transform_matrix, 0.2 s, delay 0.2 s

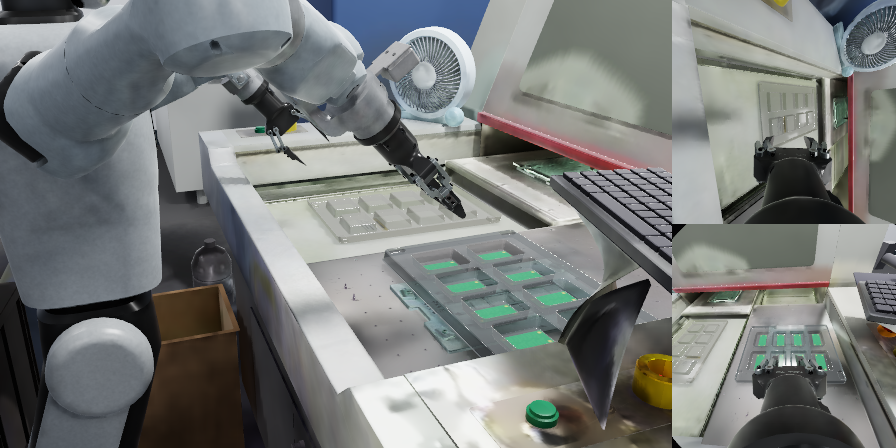R 504 -181 232, 67 5 -74, 2 -100 -4, 40. L 462 349 181, 67 -6 -74, 74 -8 67, 71. Camera 67 -944 555, 30 88 -37, 95 -33 -1
right matrix: 0.738 0.023 0.674 0.504 -0.010 -0.999 0.045 -0.181 0.675 -0.040 -0.737 0.232; gripper: 0.040
left matrix: 0.104 0.736 0.669 0.462 0.995 -0.082 -0.064 0.349 0.008 0.672 -0.741 0.181; gripper: 0.071

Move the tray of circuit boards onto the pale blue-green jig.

right matrix: 0.737 0.023 0.675 0.500 -0.010 -0.999 0.046 -0.181 0.675 -0.041 -0.736 0.237
left matrix: 0.104 0.737 0.668 0.462 0.995 -0.082 -0.065 0.349 0.007 0.671 -0.741 0.182; gripper: 0.070
